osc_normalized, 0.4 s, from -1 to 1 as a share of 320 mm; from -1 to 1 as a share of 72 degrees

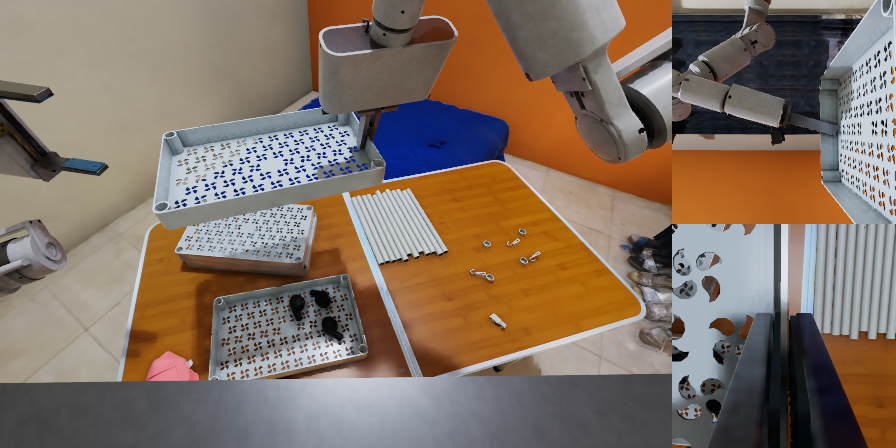R 484 -53 377, 27 8 -96, 28 -96 0, 2. L 376 326 462, -22 -98 -1, 0 1 -100, 94. Base. Camera 61 0 668, 64 -1 -77, -1 -100 0

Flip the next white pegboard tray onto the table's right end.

[0.000, 0.000, 0.000, 0.000, 0.000, 0.000, 1.00, 0.000, 0.000, 0.000, 0.000, 0.000, 0.000, -1.00, -0.032, -0.031, 0.031]
